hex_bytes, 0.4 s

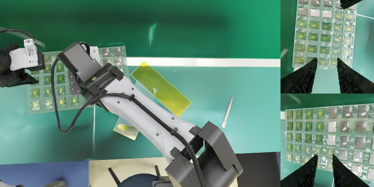R -92 644 211, -29 90 33, 95 23 20, 32. L -235 634 218, 46 89 3, 20 -7 -98, 43. Camera 712, 12 96 26, 99 -12 0

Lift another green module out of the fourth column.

7D27AA88A7427F57B0AA373883977F7D687B7F988D
